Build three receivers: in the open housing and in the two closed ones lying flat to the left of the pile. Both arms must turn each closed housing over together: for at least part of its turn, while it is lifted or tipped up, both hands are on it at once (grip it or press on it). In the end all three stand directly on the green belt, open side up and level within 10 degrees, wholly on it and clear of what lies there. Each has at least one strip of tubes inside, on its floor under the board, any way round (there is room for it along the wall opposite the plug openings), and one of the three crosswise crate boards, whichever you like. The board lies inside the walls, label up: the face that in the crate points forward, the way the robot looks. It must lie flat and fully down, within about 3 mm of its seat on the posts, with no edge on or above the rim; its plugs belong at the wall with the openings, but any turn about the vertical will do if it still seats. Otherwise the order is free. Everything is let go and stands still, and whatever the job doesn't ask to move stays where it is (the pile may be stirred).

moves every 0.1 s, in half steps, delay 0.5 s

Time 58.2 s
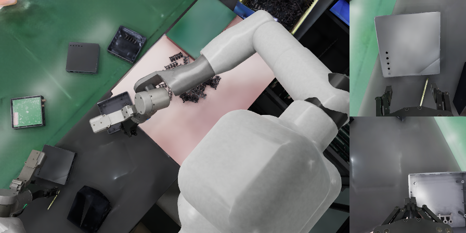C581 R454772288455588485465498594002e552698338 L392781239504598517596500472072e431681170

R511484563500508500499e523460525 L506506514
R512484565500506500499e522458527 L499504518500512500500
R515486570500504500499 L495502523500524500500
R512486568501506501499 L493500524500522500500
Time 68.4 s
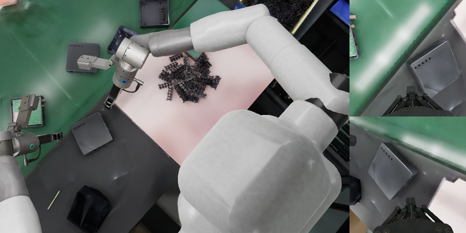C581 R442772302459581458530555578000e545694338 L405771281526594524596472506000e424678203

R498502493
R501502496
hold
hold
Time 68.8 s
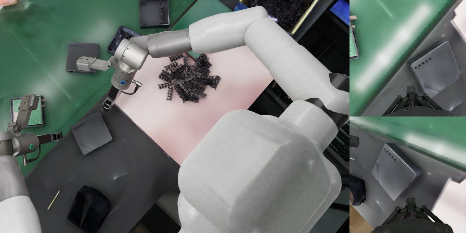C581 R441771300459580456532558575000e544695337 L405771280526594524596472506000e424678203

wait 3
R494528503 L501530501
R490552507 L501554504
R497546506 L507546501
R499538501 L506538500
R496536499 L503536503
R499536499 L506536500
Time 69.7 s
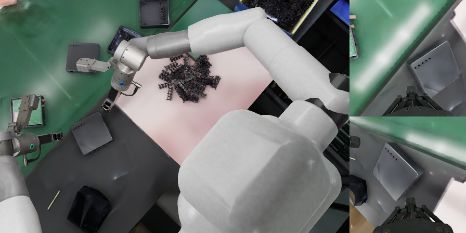C581 R440773299459579455531558575000e542696336 L405773281526594524596472506000e424679203

R499530501 L503530500
R499518501 L501520499
R494508497 L509510503
R489504495 L511506505
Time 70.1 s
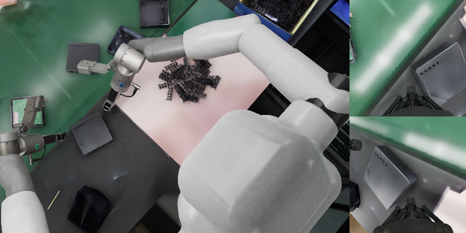C581 R439783300459580455531558575000e539698333 L406782281526594524596472506000e426683207

R487502493 L516504507
R487502496 L514502508
R489502497 L513502507
R489502497 L511502505
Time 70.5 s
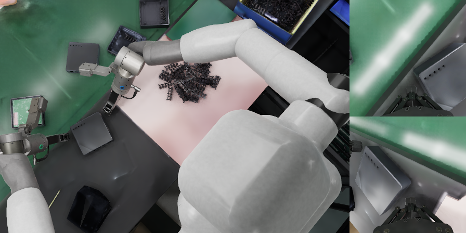C581 R438786299460580455532558575000e537699330 L407786281526594524596472506000e427685208

R489500497 L516502507
R489496495 L516502507
R491494494 L516500507
R493494493 L516500507
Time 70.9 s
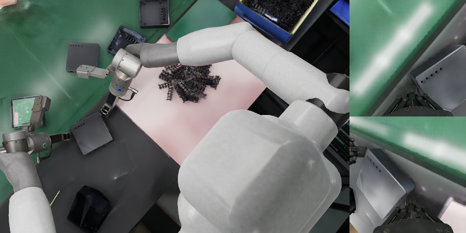C581 R436786298460580455532558575000e535699329 L408786282525594523596473507000e427685208

R493494493 L516500507
R493494493 L516500507
R493494493 L516500507
R493494493 L516500507
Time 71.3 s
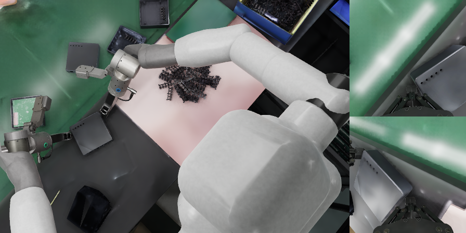C581 R436787298460580456533557575000e534699328 L408786282524594523596474507000e427685207

R493494493 L516500507
R493494493 L516500507
R490484493504496507500 L518492507508500500500
R489476495511496511500 L521484510514498503500
R490468496516494512500 L526474508520496505500
R493464496517494514500 L526470508524498507500
R496458493520494517500 L531468505526498508500
R500456492523492519500 L534466505527496509500
R505454489526490519500 L540462502530496512500
R510452487527490521500 L544460501533496512500
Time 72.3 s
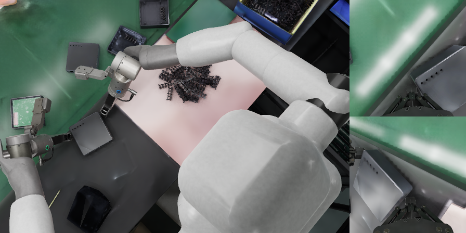C581 R436785299458582461528552580000e537698331 L408784282518593530597478508000e427685199

R514454486527490524500 L549464498531496514500
R517460486527490524500 L552470498531496514500
R521466484526490522500 L557474496533496515500
R522466483526488522500 L557476496531496516500
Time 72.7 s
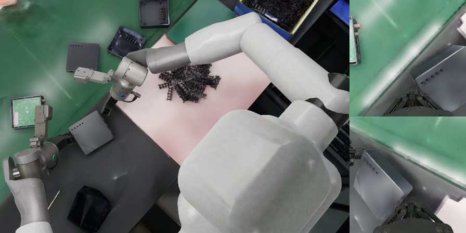C581 R437778300450583475519538590000e543697335 L410777282506587548599488509000e429685183

R524470481526488522500 L559482496529498517500
R524474481524490524500 L559486493529498517500
R524478481524490524500 L559490493529498517500
R524482481524488524500 L559492493529496517500
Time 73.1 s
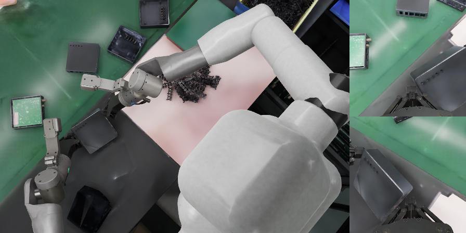C581 R440771300439579490509519598000e551696339 L414770281490574567599500514000e433683168

R522486480523488525500 L558496495527496518500
R524490481523488525500 L559500496527498518500
R521494484524490524500 L557504499527498518500
R520496483523490525500 L551506499527498518500
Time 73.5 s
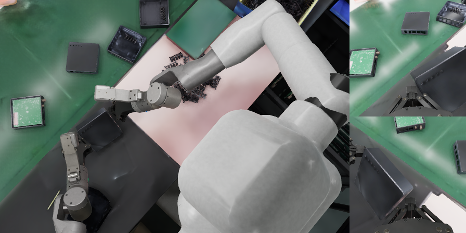C581 R446766300426567503501496600000e558696341 L421765279473552581596516522000e437683161

R514500483523488525500 L547510501527498521500
R511508483523488525500 L542516502527498521500
R505510486524488527500 L538520504527496521500
R503514483522488527500 L533522504524496521500
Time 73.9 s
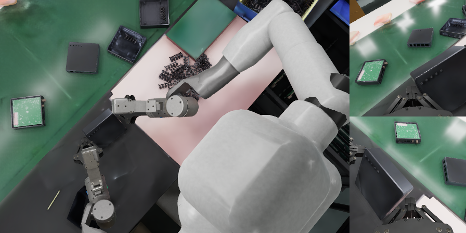C581 R450765300415551510497475597000e562697341 L427763277461530587591527531000e441690161

R505516489510492515500 L523522502514500511500
R508516491 L513522498
R507506496491496492500 L506510497493504490500
R511506500484498482500 L501506493481504482500
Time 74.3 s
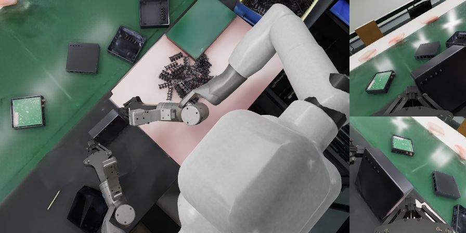C581 R452766300407534513497458591000e563699340 L430764276454507588584536541000e445699165

R502496507478500476500 L500496497478504476500
R494494509476500473500 L496494501476500473500
R489488509474498475500 L499492507476500473500
R490490507474498475500 L496488510477502472500
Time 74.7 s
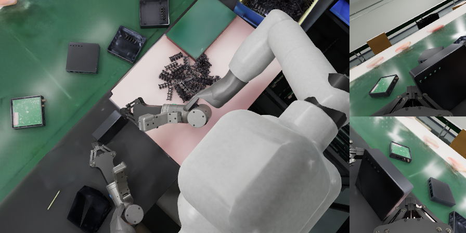C581 R454769299406533510495458591000e563700339 L432769275454506588584535542000e447702166

R490490510476500473500 L493488510477502472500
R489490509476500473500 L492486509476500473500
R487490510474500475500 L493486510476500473500
R489492511476500473500 L492484511477502475500
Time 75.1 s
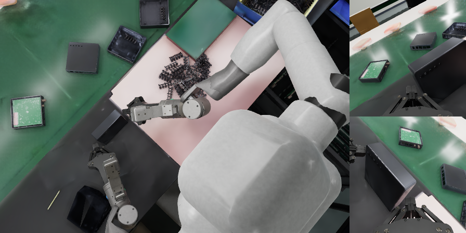C581 R454770300414550502488476596000e565695343 L432770274457529585589526537000e443695163

R489492514477502475500 L489486511477502475500
R489492511477502475500 L487486510477500475500
R486494503478500476500 L496486516480500478500
R480492495480500481500 L503488520483500480500
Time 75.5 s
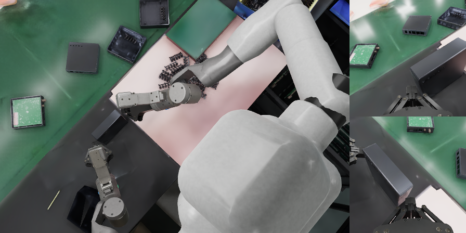C581 R454770300428569488485501599000e563689346 L432770275468557576594510532000e439686161

R497490486501500504500 L516488507503502503500
R514488477522498524500 L524484493524502524500
R531494460522496527500 L543500475527502524500
R529496461520498528500 L545506474524502524500
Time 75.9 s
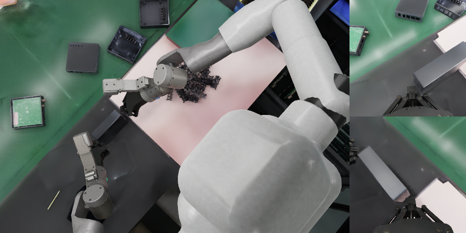C581 R453770301441577477488519597000e561687347 L431770276479573565595499532000e437683161

R528498463523498528500 L542508477524502524500
R529502461523498528500 L542510477526502522500
R540512453512498517500 L552520467514502511500
R554524441501498504500 L564530457504504501500
